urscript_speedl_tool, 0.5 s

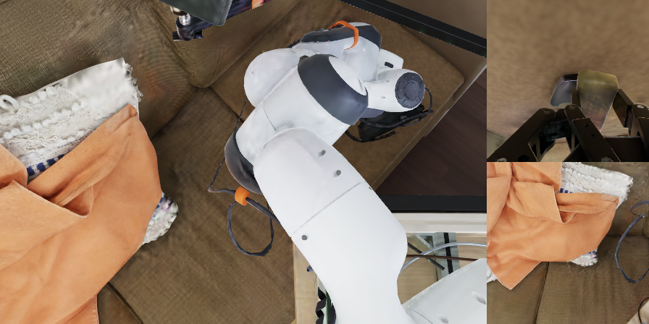R 254 1210 658, -19 86 47, -91 4 -42, 39. Camera 1424, 0 93 36, 100 0 0

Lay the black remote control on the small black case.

speedl(in_tool([0.026, -0.034, 0.021, 0.02, -0.01, 0.01]), a=5)
rq_move(254)
